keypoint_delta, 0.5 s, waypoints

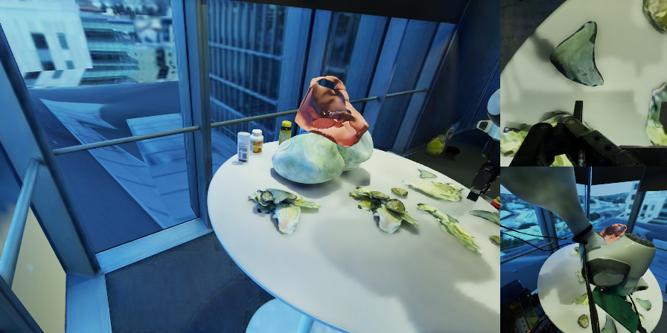R 664 374 565, -2 100 -2, -83 -3 -56, 76. Camera 444, 2 48 88, 100 -5 0

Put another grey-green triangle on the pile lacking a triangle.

R554524487496497512517503499
